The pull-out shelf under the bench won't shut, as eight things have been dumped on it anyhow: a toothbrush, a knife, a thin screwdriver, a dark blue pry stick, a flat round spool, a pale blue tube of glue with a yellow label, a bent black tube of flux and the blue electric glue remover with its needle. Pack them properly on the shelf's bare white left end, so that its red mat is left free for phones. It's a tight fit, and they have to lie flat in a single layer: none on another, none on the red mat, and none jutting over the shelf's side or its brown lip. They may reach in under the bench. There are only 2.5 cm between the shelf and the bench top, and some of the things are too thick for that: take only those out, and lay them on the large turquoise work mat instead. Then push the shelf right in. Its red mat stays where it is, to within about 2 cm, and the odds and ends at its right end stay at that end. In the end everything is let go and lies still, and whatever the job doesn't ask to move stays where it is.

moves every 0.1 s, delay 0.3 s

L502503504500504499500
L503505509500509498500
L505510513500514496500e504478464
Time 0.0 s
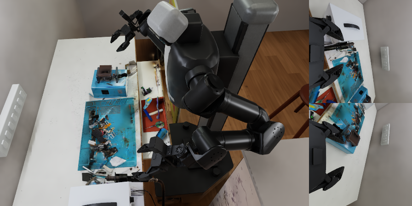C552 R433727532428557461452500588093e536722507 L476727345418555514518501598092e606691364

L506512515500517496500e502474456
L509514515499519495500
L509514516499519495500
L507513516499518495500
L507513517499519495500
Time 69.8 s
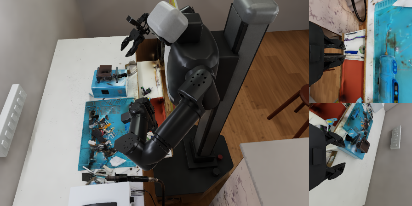C552 R450735527437568463450500587064e561714516 L505775409531595498491505599021e491680331

R515508495502499496500 L503495486502500502500
R514507495501499497500 L503495486502500502500
R509505496 L501497490
R509506496501500498500e511491505 L502497490501500502500e506490490
R510507495502500497500e513488508 L502496488502500503500e510489488
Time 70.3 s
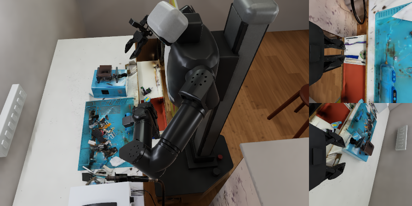C552 R457738525440572465450500586064e568710516 L506772402526596501491501600021e497676323

R513508493502499496500 L503495485501499503500
R513508493502499496500 L503495486501499503500
R513508494502499497500 L503495487502500503500
R512508494502499497500 L503495486502500502500
R512509494502500497500e512488504 L502495486502499502500
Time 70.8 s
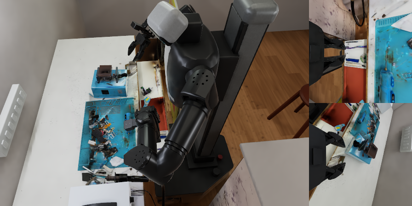C552 R462741523444576467449500586064e574706517 L507771397522597504491498600021e503671316

R508506495e510489507 L501497490
R509507494501499497500 L502497490501500502500
R510508493501499497500 L502496489502500503500
R510509491501499497500 L502495487502499503500
R510510492502500496500 L502495486502499503500
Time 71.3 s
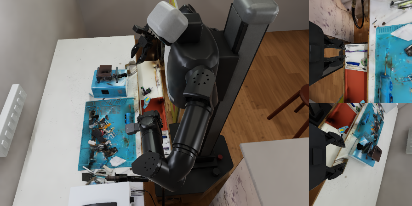C552 R467744520447579469449500586064e579702518 L508769391518598507491495599021e511668310

R510510492502500496500e507490506 L502495486502499503500
R510509491502499497500e507489507 L503495486
R512509491501499497500 L502495486501499502500
R508506493 L501497491
R506507493501500498500 L501497491502499502500
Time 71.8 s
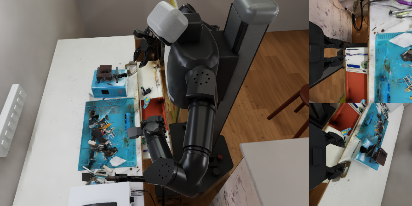C552 R471749517452583471449500586064e581699519 L510767384514599510491491599021e522664305

R506509492502500497500 L502496489502500503500
R507510488502499496500e499494510 L502495485501499503500
R506510489502499497500e499495510 L502495487502499503500
R507510488501498497500 L501495487502499503500
R507511489501499497500 L502495486502499503500
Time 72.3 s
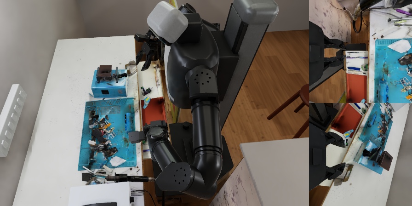C552 R475753514456586473449500586064e583696520 L510765378510599512491489599021e533660302

R506510490502499497500 L501495486502499503500
R505507492 L500496490
R504507491501499498500 L499496490501499503500
R504509491502500497500 L500496489502499503500
R503510488501499497500 L501495486502499503500
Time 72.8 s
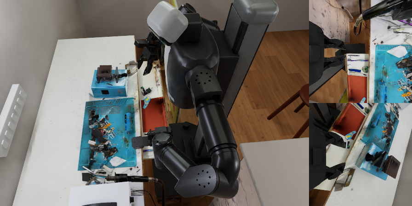C552 R478758509461588475447500585064e582695524 L512763372506599516491485598021e546657301

R502509488501499498500 L500495485501499503500
R504510489502500498500 L500495485501498503500e521489503
R504510489501499497500 L500495486501499503500e520488503
R503509488501499497500 L502496485501499503500
R501507493 L500497489
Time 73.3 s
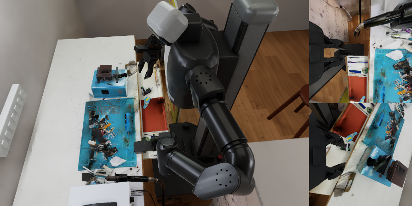C552 R480762505465591478447500585064e579696526 L513760367501598519491481598021e557654301

R502506491501499499500 L500498493
R502507493 L499499498
R502507493501499498500e495507496
R502506494
R502505491500500499500
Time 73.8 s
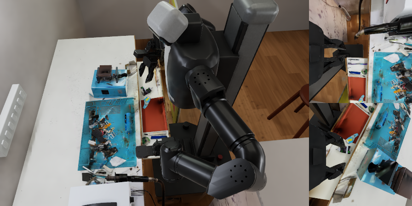C552 R482766500468593480447500585064e576698527 L513759362498598520491480597021e564650303

R502505494
R501505495501500499500
R502505497
R501503496501499499500
R501503497
